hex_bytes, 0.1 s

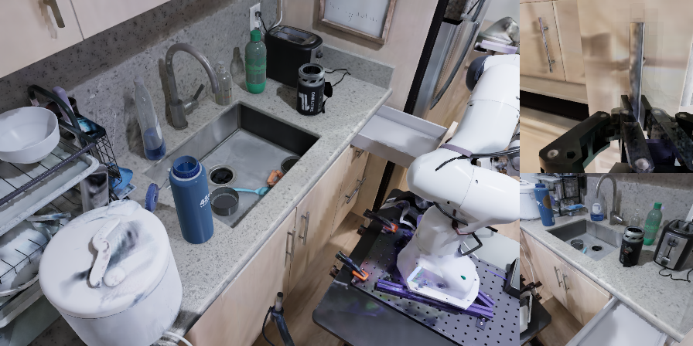R 722 1030 1114, -66 42 62, -30 -91 29, 14. Camera 1095, 0 71 70, 100 0 0

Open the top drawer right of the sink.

8008008008008008008B3
